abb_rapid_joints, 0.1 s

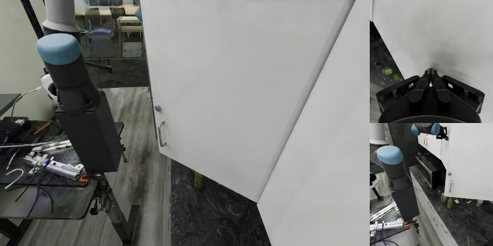R joints -157 -75 127 -178 -124 -40, 510 212 789, 66 -32 -68, 50 -48 72, 1. Camera 356 -639 1037, 5 77 -64, 100 -7 0
MoveAbsJ [-157.2,-74.7,127.0,-178.1,-123.7,-39.9], vmax, fine, tool0;
g_MoveTo 1.1;

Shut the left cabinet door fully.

MoveAbsJ [-158.7,-73.5,124.8,-176.4,-123.0,-40.2], vmax, fine, tool0;
g_MoveTo 0.0;
